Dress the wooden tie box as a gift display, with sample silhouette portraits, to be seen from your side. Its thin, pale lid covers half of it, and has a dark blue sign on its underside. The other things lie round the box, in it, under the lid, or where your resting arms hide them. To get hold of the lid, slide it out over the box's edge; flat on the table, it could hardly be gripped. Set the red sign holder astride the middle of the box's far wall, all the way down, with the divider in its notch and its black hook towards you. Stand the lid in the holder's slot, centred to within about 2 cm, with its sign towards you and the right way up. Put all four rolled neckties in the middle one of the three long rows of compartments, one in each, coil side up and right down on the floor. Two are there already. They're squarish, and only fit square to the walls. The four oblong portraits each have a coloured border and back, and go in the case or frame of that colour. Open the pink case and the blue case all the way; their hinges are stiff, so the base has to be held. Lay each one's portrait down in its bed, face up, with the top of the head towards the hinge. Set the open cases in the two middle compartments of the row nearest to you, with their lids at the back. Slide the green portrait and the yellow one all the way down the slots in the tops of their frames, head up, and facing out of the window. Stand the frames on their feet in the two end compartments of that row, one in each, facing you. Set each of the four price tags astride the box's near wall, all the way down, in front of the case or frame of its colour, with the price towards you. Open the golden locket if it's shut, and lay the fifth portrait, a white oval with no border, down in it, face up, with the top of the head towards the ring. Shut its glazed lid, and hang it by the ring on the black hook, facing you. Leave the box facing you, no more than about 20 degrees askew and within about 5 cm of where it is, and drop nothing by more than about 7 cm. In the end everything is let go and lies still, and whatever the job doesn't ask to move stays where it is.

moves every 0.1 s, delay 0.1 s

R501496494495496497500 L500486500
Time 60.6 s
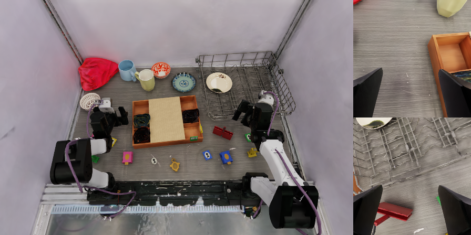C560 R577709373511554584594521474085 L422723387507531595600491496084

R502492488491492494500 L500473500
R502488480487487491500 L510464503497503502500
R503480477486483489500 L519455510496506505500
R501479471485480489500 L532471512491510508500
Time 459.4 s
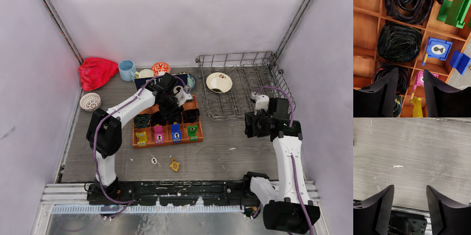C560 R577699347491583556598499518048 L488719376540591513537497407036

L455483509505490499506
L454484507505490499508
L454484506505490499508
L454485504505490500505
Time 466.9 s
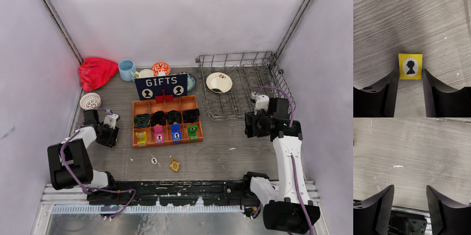C560 R577699347491583556598499518048 L413744354515591538593500463033

L499502500500501501468
L499502500500501501468
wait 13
R489496510501497504500 L501489502
R477492519501495508500 L503477503502501501490
R479492519501495508500 L503477503
R471488524502494510500 L511469512506502500490
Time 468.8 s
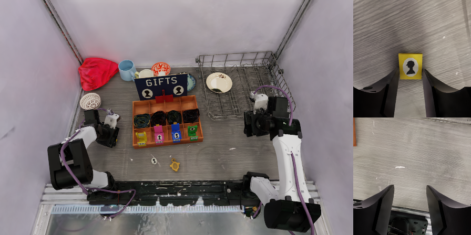C560 R575698349488583555598501520048 L413743353515592537592500462033

R467487525502493512500 L517463521511502500490
R459482528503492514500 L525459527514503500490
R468485523503494512500 L518465522512501500490
R466487521502494512500 L519464521513500499490
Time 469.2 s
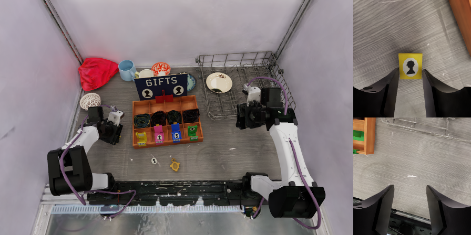C560 R566696356477582553596510527048 L419737357517589542590502457033

R463487520501493513500 L521463522514500498490
R455485524501491514500 L528457525517501497490
R464487519501493512500 L521461524516501497490
R463488517500493512496 L522459524517500496490
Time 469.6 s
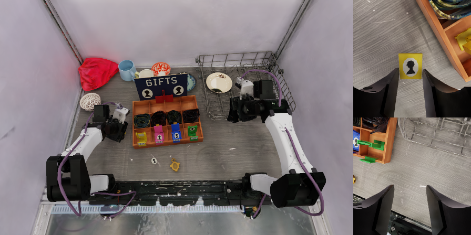C560 R557694363466580550592519533048 L427732359520586547589504454033

R460488515499493513500 L525459523517500495490
R452486518499491514500 L533455523519501494490
R462489514499493512500 L526459521517501494490
R461489511499493512500 L526459520517500493490
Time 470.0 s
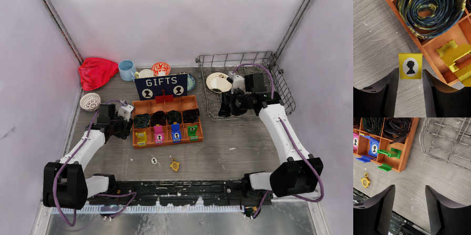C560 R546693367455577545588528539045 L436726362526580555587505451033

R458489510498493513500 L529460518518501491490
R449488512497490514500 L537457517519502490490
R460490509498492511500 L530462515517502491490
R460491507497492511494 L528465511516501490490
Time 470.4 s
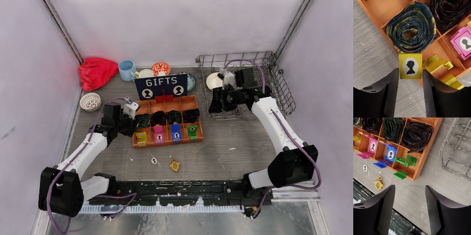C560 R535692371445574540582537544045 L445720365533571562585505448033

R458490504496492512494 L529469507515501489490
R449488505496490513495 L537469503515503487490
R459491504497492511500 L529472503513502489490
R459493500496492511500 L526470503513501488490
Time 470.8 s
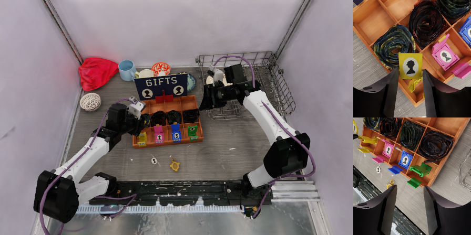C560 R524692373437571532575545548039 L455715365542562566583503445033

R457492499495492511500 L526470502513501487490
R448491499494490513500 L533468498514503485490
R458492499495491510500 L526471500512503488490
R460493495494491510495 L520471502511501488490
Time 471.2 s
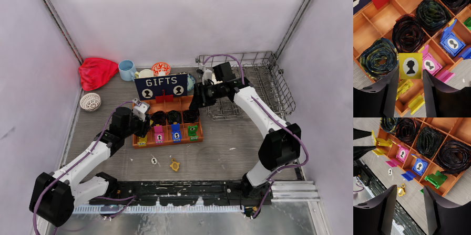C560 R513692374430567524568553550039 L464712363550554568581499441033

R459492493494491510495 L517471502510500489490
R450492491493489512500 L520471498510502488490
R460494491494491510500 L516474499509501490490
R460496490493491509500 L509477502508500492490
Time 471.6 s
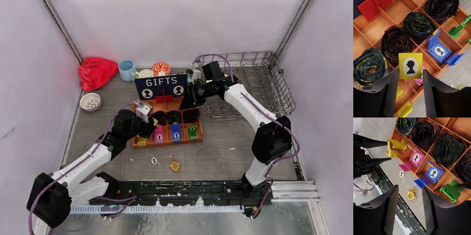C560 R501692373424563514560561552035 L470709361556547568579496439033

R461495489493491509500 L503480505507498494490
R458493489493491509500 L501482504507499495490
R459497487494491508500 L501482504506499496490
R466499489495493507500 L501483504506499496490
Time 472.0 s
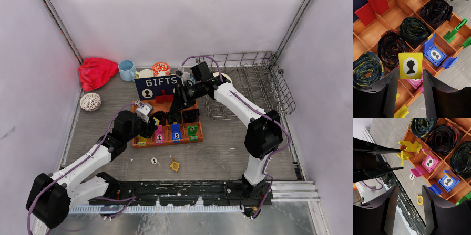C560 R491693371420560505553567552035 L471708361557544569579494438033

R472499492496495506500 L501483504505499497490
R479497494498496506500 L501488503504499498490
R481497496499497505500 L500493502
R483497496499497504500 L500496502
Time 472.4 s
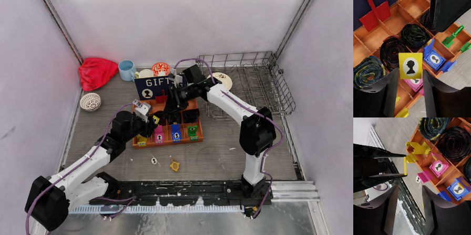C560 R484695369418558500550570551035 L471704362558540571579495439033

R484499496499498503500 L500497501
R485501496499498503500 L500498501
R485501497499498503500 L500498501
R486501498500498503500 L500498501
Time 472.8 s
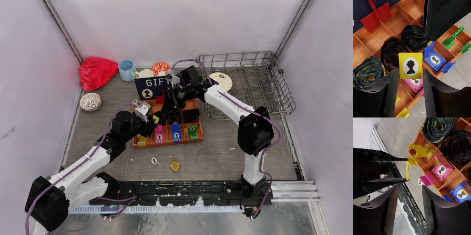C560 R481696369418557499549571551035 L471704362558539572579495439033

R487502497 L500498501
R490501497 L500498501
R492498497 L501498501
R494498497 L501498501
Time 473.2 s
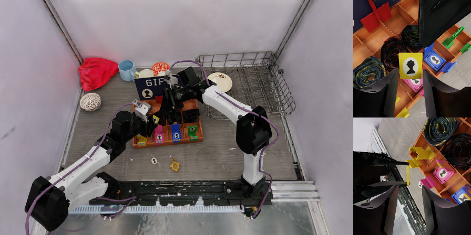C560 R479697369417556499548572551035 L471704362558539572579495439033

R494498497
R495498497
R495499497
R496499497
